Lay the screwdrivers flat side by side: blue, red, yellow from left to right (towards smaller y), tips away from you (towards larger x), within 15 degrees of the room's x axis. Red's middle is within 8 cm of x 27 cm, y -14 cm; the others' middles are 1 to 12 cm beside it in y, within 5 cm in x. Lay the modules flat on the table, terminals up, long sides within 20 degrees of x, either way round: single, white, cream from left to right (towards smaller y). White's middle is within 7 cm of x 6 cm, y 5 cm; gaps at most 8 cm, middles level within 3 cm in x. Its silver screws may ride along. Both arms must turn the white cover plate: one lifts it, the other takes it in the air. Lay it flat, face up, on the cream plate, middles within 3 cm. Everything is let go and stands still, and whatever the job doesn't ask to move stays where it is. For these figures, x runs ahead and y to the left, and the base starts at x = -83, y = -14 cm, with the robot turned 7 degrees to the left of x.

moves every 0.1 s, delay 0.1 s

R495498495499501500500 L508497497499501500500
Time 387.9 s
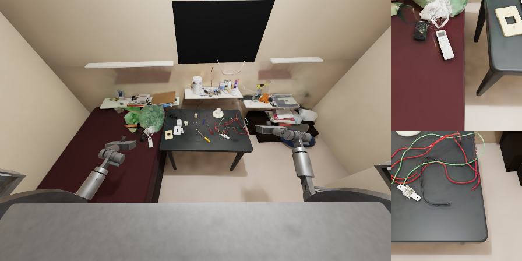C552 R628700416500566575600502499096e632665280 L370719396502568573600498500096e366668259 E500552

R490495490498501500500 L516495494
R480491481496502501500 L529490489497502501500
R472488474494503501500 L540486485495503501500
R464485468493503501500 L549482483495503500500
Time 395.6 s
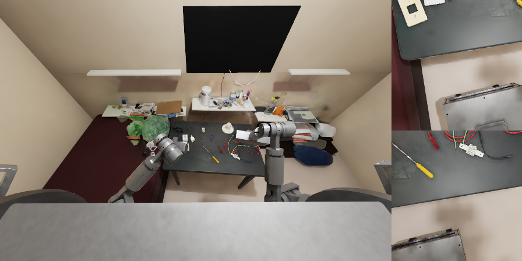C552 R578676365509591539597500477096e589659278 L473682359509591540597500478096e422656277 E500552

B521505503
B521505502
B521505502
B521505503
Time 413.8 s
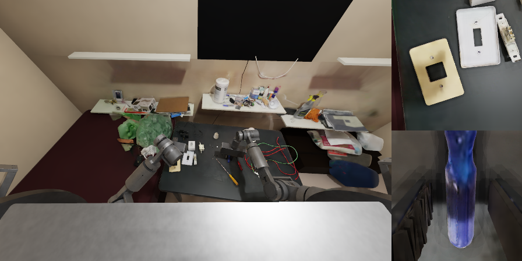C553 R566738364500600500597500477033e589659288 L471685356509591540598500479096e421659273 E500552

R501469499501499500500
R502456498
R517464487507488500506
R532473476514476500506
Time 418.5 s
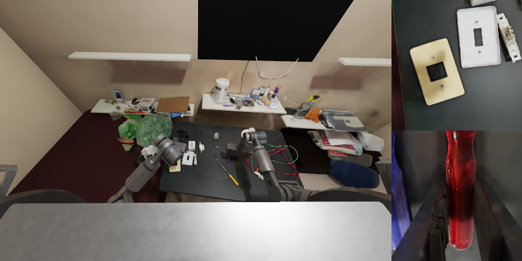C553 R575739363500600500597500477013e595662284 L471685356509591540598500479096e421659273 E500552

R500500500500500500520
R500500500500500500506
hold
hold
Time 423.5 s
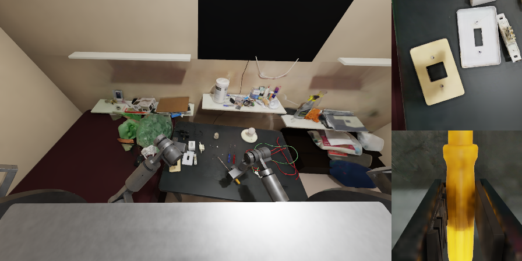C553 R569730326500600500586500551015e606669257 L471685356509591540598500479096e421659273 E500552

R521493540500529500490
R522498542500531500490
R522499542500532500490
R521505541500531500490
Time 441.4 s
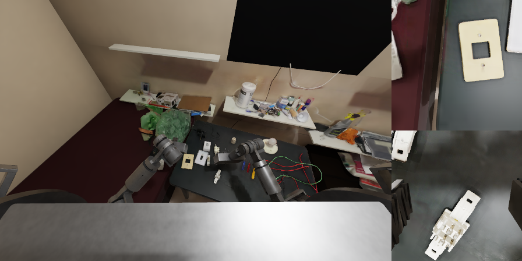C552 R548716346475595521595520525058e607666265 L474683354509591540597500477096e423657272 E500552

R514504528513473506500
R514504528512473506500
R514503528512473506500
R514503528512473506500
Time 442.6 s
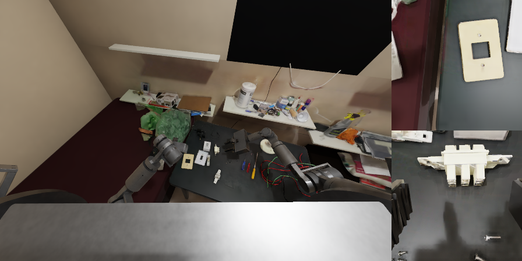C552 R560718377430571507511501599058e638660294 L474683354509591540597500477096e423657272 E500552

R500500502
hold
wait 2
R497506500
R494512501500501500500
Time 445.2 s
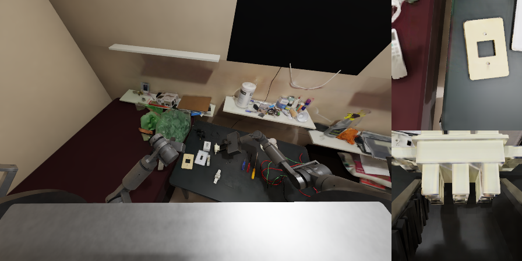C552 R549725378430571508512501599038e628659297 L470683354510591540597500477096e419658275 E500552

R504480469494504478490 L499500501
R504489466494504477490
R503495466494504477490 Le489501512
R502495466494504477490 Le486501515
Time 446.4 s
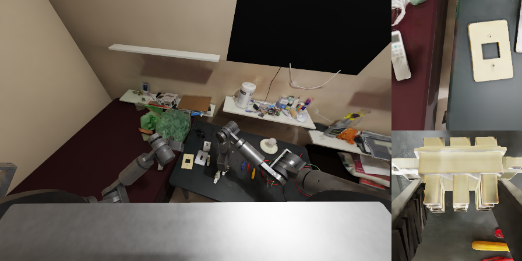C552 R556714331534592482538504592038e597653300 L469682355509591540597500478096e412658282 E500552

R501499464493504477490
R500516475495503484490 Le491500510
R499533486497502491490 Le491500510
R500527493499501496490
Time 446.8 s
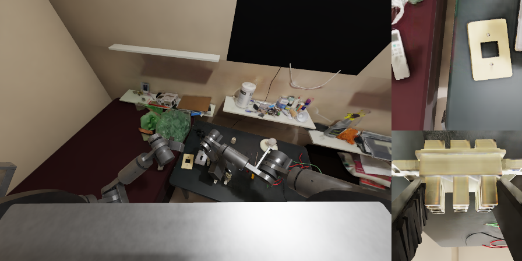C552 R557722320555579473543500590038e583648299 L469682355509591540597500478096e410658284 E500552

R499517498
R500509500
hold
hold
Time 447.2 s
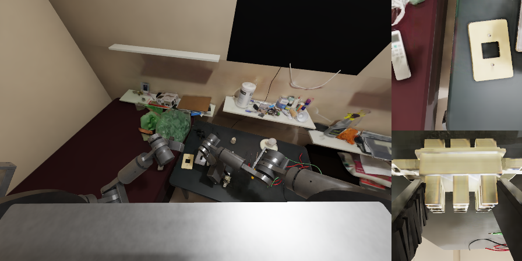C552 R557726320555579473543500590038e580647298 L469682355509591540597500477096e410658284 E500552

hold
hold
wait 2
R500504500
R500508499499499500490
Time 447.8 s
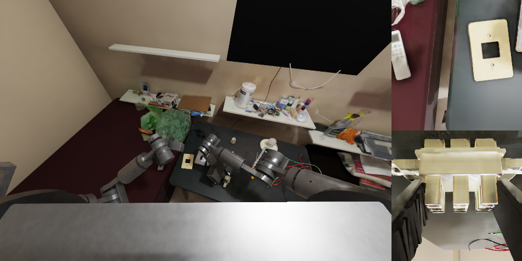C552 R557727320555579474543500590038e580647298 L469682355509591540597500477096e409658285 E500552

R499509499
R499509500
R500504500
hold
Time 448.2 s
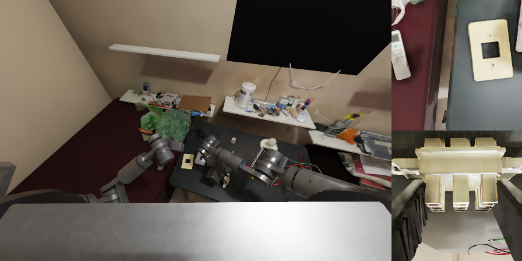C552 R557730320556579473543500590038e578645298 L469682355509591540597500477096e409658285 E500552

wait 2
R500500500500500499520
R500500500500500499520
R500500500500500500511
hold
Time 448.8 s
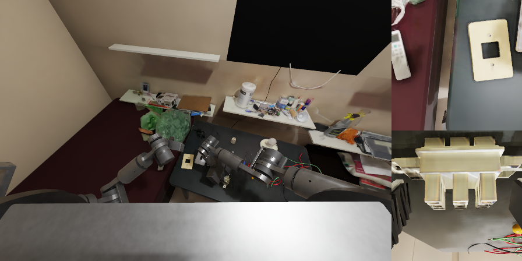C552 R557730320556578473543500590058e577645298 L469682355509591540597500477096e409658285 E500552

hold
hold
hold
hold
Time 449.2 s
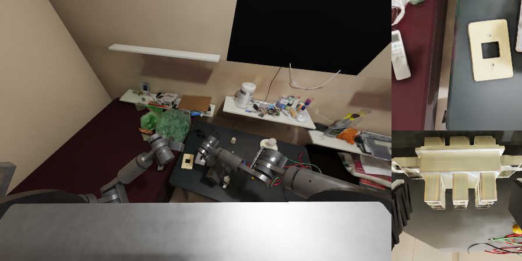C552 R557730320556578473543500590058e577645298 L469682355509591540597500477096e409658285 E500552

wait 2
R497493501
R494486502
R489473507501502501500
R484461510502503501500
R480470519510513505500
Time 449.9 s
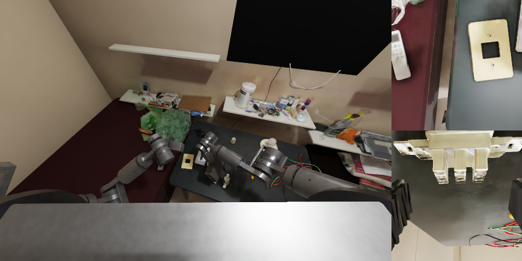C552 R552718322555579473545499589058e578644300 L469682355509591540597500477096e409658285 E500552

R477481527517522509500
R481492526517523510470
R484499524518524510470
R485501524518524509491
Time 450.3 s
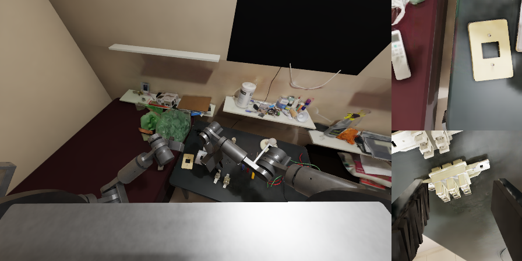C552 R543713334533592481575486565031e581645301 L469682355509591540597500478096e409658285 E500552

R485503524517524509500
R485502524517524510500
R486502523517524509500
R486502523517524509500
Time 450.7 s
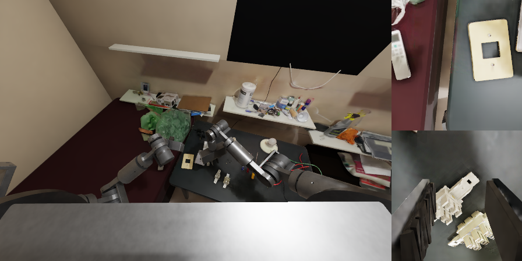C552 R535714345515599499595486527029e585650296 L469682355509591540597500477096e409658285 E500552

R485502524517523510500
R487502520515521508500
R489501517514519507500
R492501512510513505500
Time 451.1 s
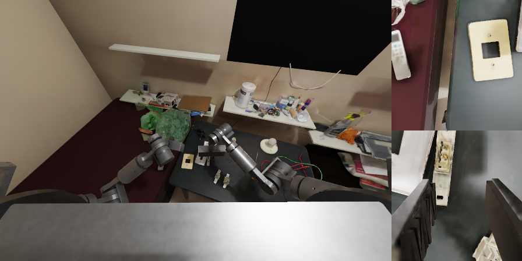C552 R529714355505598521600497491029e586654290 L469682355509591540597500477096e409658285 E500552

R495501507505508503500
R497500504503504502500
hold
hold
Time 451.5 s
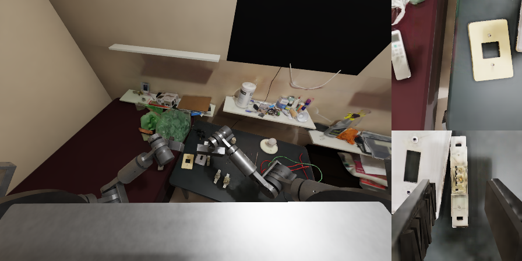C552 R528714357504597526599500484029e586654288 L469682355509591540597500477096e409658285 E500552

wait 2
R500506500496500500500
R500512500493499501500
R500520501488499502500
R501529502483500502500
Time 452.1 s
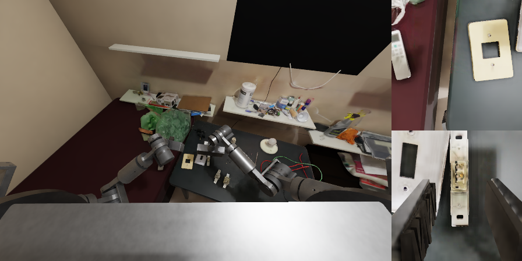C552 R528720357502599514599500485029e585652291 L469682355509591540597500477096e409658285 E500552

R500527503487500502500
R500524502491500501500
R501519501496500501500
R500513501
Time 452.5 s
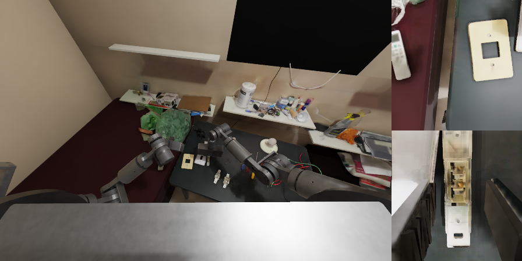C552 R528731358500600500599500485029e583647299 L469682355509591540597500478096e409658285 E500552

R500513499
R500511499
R500506500500500500472
R500501500500500500472
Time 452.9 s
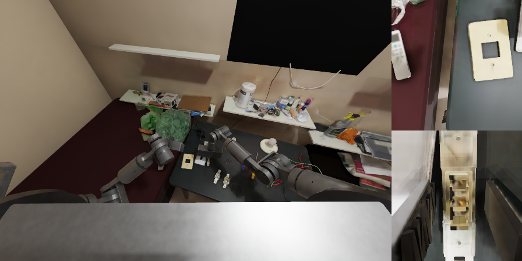C552 R528735358500600500599500485023e583647300 L469682355509591540597500477096e409658285 E500552

R500500500500500500484
R500500500500500500483
R499500500500500500483
hold
hold
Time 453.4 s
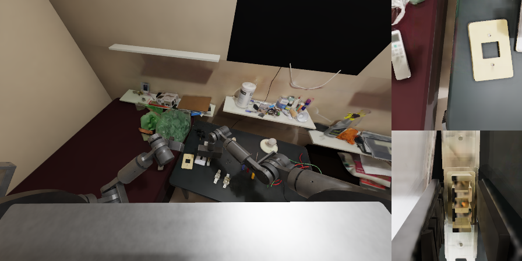C552 R528735358500600500599500485018e583647300 L469682355509591540597500477096e409658285 E500552

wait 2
R502494500
R505488499
R508480494500501500490
R510472489500503500490
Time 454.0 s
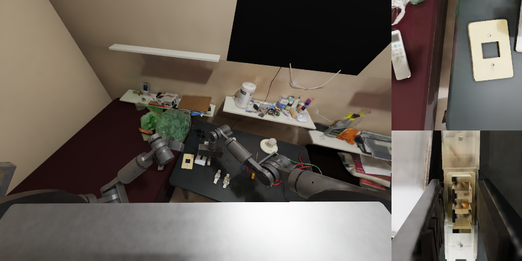C552 R530729356500600500599500484018e584649296 L469682355509591540597500478096e409658285 E500552

R504483470500510500490
R498495452500517500490
R496503449499516500490
R495509452499514500490
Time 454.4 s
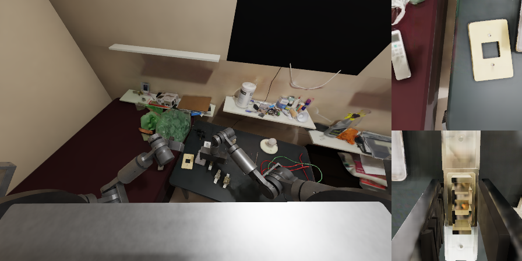C552 R531725340500600500593500464018e586655284 L469682355509591540597500477096e409658285 E500552

R497518472500508500490
R499526491
R501520498
R501512499
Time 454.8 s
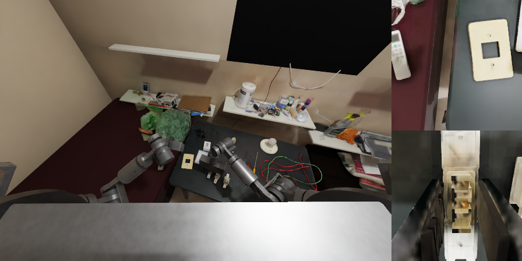C552 R530733333500600500590500457018e586658275 L469682355509591540597500477096e409658285 E500552

R500506500
hold
hold
hold
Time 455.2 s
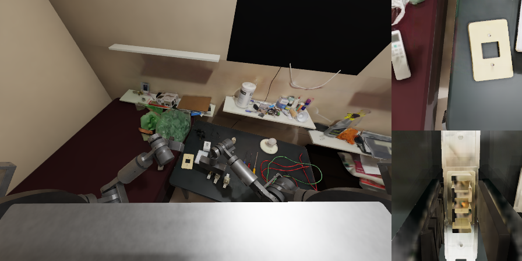C552 R530735332500600500590500457018e586658276 L469682355509591540597500477096e409658285 E500552

R500500500500500500521
R500500500500500500521
R500500500500500500508
hold
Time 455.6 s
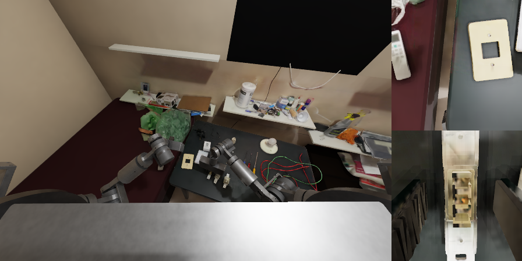C552 R530735332500600500590500457039e586658276 L469682355509591540597500477096e409658285 E500552

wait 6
R500493500
R500486500
R500472501
R499460501
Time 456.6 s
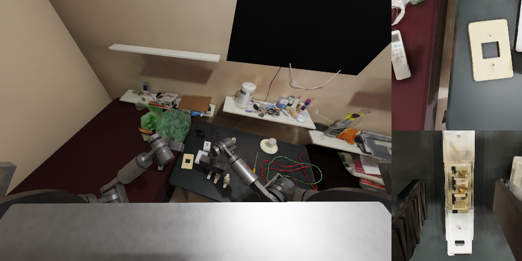C552 R530727332500600499590499457039e585657277 L469682355509591540597500477096e409658285 E500552

R491464520504499498500
R484471539508497497500
R480485548510495497540
R478498554511495496540
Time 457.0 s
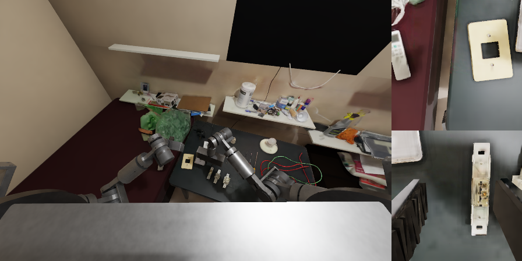C552 R526716344504600507592500460052e580653283 L469682355509591540597500477096e409658285 E500552

R480500548510496496531
R482500542509496497517e487477530
R488500529506497497500e492483523
R494499519504499498500
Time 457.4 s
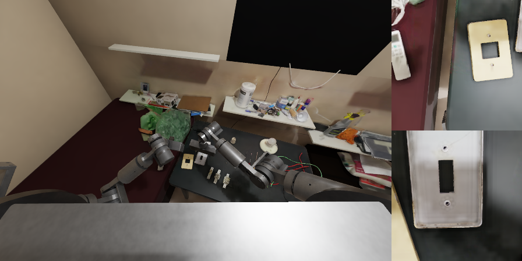C552 R517717365509597523594500466096e574643296 L469682355509591540597500478096e409658285 E500552

R496499509
hold
hold
hold
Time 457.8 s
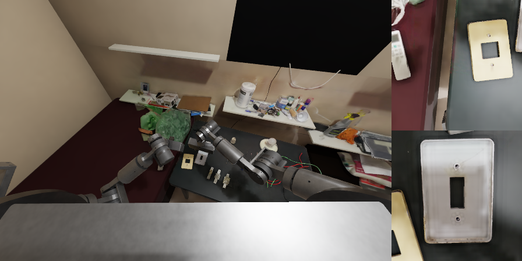C552 R516716367509597525594500466096e572640300 L469682355509591540597500477096e409658285 E500552

R500508500496500501500
R500515501493500502500
R500526503488500504500
R500537503483500506500
R501531503488500504500
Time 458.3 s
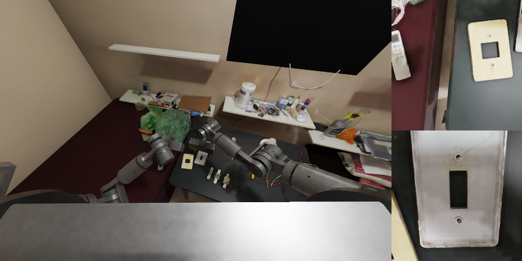C552 R516729367502600506594500467096e571632308 L469682355509591540597500477096e410659285 E500552

R501523503493500502500
R501517501496500501500
R501513503 L501502500
R499509501500500500494e501516497
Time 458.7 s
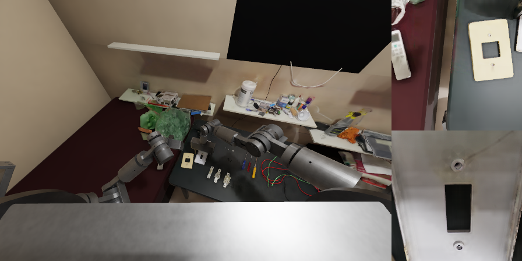C552 R512734370500600499595500468096e564619321 L465680357509591540598500479096e408658288 E500552

R500503500500500500494e502509497 L500497500
R501501500500499500488 L500494500
R500501500500499500488 L500494500
R500501500500500500488 L500496500
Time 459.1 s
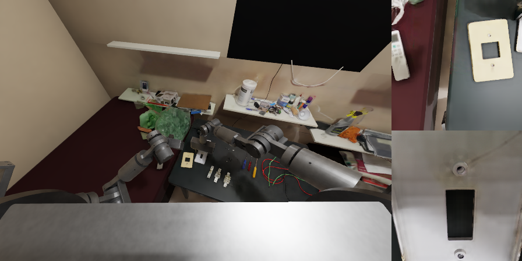C552 R515731367500600499595500468082e567619317 L468677354509591540598500478096e411657285 E500552

R500500500500500500488
R500500500500500500488
R500501500500500500494
R500501500500500500494
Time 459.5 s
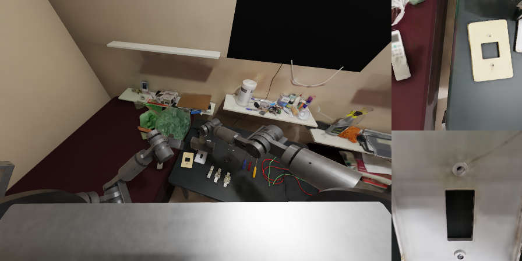C552 R515731367500600500595500468080e566619317 L468676354509591540598500478096e411656285 E500552

R500500500500500500494
R500500500500500500504
hold
hold
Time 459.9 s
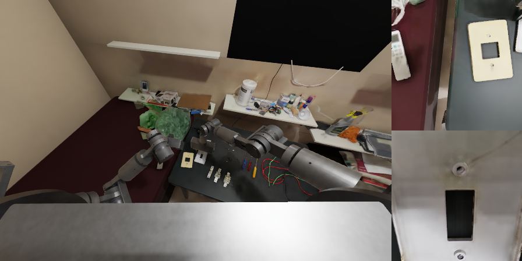C552 R515731367500600500595500468080e567620316 L468676354509591540598500478096e411656285 E500552

hold
R500492500
R500484500
R500472498501500502500 L501501498498501496500
R499457497501500504500 L503502496496502492500
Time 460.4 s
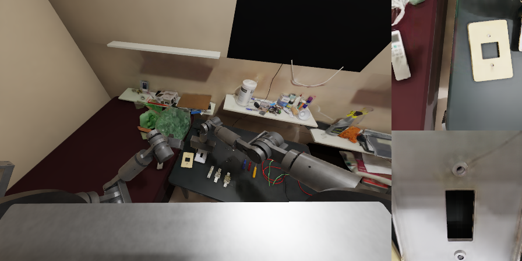C552 R514724367500600500595500468080e571628312 L468676354510591539598498478096e411657285 E500552

R496462488504499517500 L506503494493503485500e484508495
R491465483508498528500 L510503491491504478500e479511491
R496474477508498530500 L509503490489504474500
R495478477507498531500 L510504488487505472500
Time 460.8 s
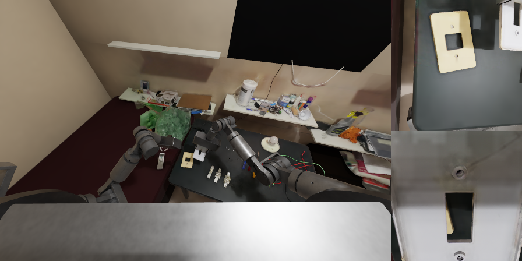C552 R510705361463593509589538473080e586651292 L473677349544587525589463474096e403661280 E500552

R495479477507498530500 L510504489487505471500
R496480477508498530500 L510504489487505471500
R495479478508498530500 L510504488487506472500
R495479477507498529500 L510503489487506472500
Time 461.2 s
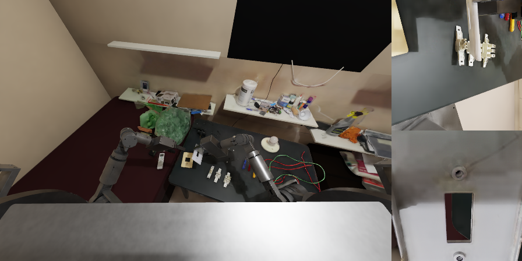C552 R507695352427567516564574482080e599663272 L479677345576564506564427477096e397665273 E500552

R495479477507498530500 L509503489486505471500
R495479478507498530500 L509503489486505471500
R495481480506498527500e494499471 L509503491488505474500
R495482482505498524500e486496480 L509502492489504477500
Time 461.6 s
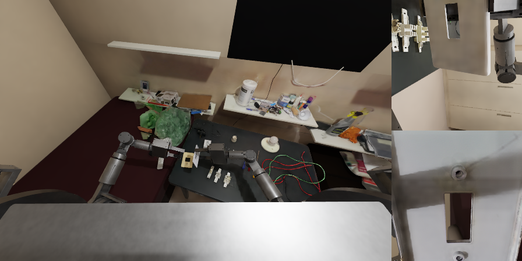C552 R504684343405524518523597495080e604666255 L483678339596524488523403490096e395666270 E500552

R496487488504499517500 L506501495492503484500
R498493493502499511500 L504501497495502490500
R499496496501499505500 L502501499498501495500
hold
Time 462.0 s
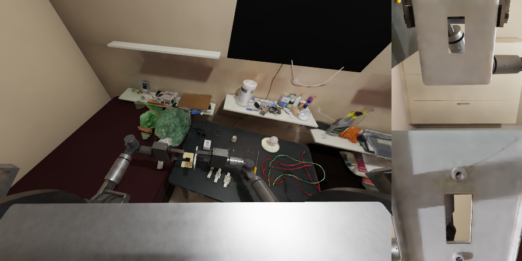C552 R502678338401500517500600500080e600665250 L486678337599500483500400500096e397666272 E500552

hold
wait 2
L506500496
L512499493500499501500
L522499487
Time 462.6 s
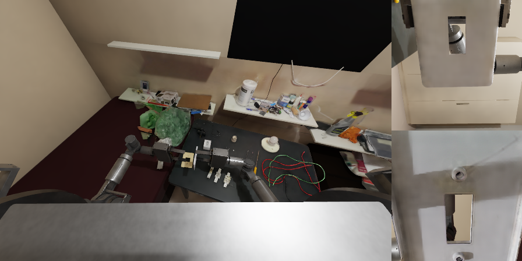C552 R502678338401500517500600500080e600665250 L488678336599501484501400500096e399665270 E500552

L531499482501499501500
L528499486
L522500491
L516501495e501500499
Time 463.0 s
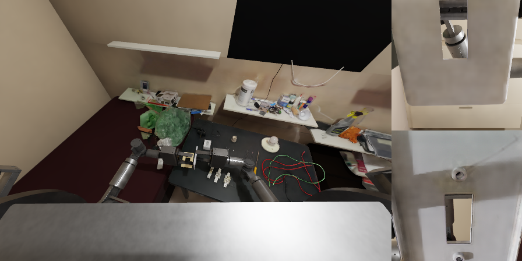C552 R502678338401500517500600500080e600665250 L500678330599502485502400499096e404665265 E500552

L513500497e497500501
L506501498500500501494
L501501500500500500494
L500501500500500500488
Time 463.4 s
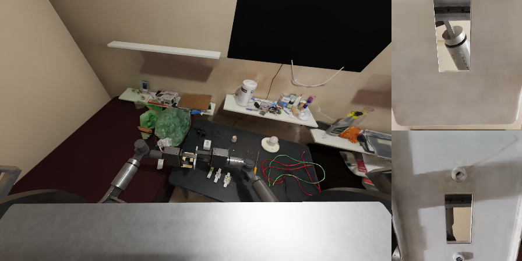C552 R502678338401500517500600500080e600665250 L503678330599502485502400499092e405665265 E500552

L500500500500500500488
L500500500500500500488
L500500500500500500488
L500500500500500500488
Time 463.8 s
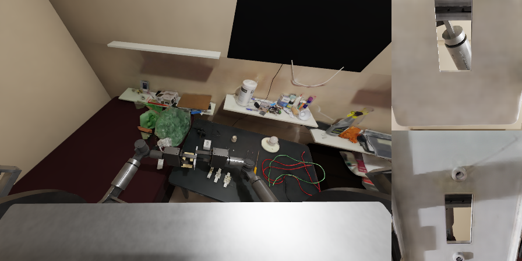C552 R502678338401500517500600500080e600665250 L503678330599502485502400498080e405665265 E500552

L500500500500500500494
L500500500500500500494
L500501500500500500494
L500501500500500500504
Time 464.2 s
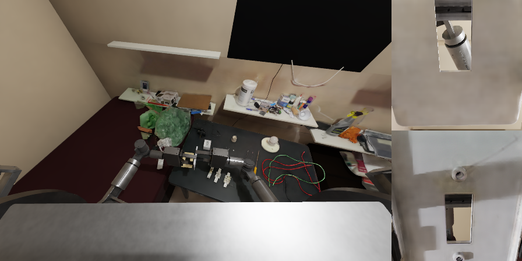C552 R502678338401500517500600500080e600665250 L503678330599502485502400498080e405665265 E500552

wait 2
R500501500500500500517
R500501500500500500517
R500500500500500500505
hold
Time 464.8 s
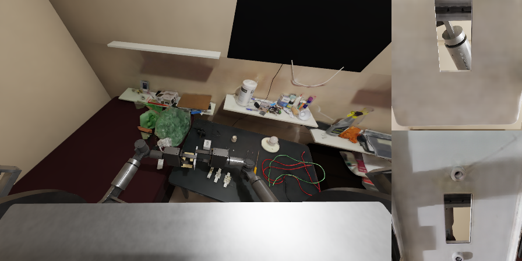C552 R502678338401500517500600500096e600665250 L503678330599502485502400498080e405665265 E500552

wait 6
R506500499
R512500498
R524501496 L493500501
R534501494 L486500502
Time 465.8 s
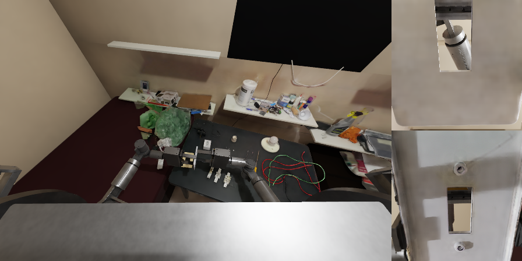C552 R506678337401500516500600500096e603666248 L503678330599502485502400498080e404665266 E500552

R536502494 L482508507501500509500e481504505
R536502494 L480516512502500518500e477503509
R527502495 L486522513504500524500
R517502497 L493524514504499529500
